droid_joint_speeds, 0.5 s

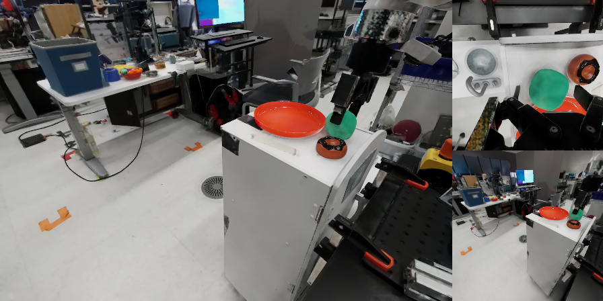R joints 1 5 -9 -143 21 145 -26, 460 -32 35, 0 21 -98, -1 98 21, 88. Camera 291 470 277, 62 -53 -57, -66 -75 -1

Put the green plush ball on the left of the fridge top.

[0.00, 0.02, 0.00, 0.00, 0.01, 0.02, -0.01, 0.00]
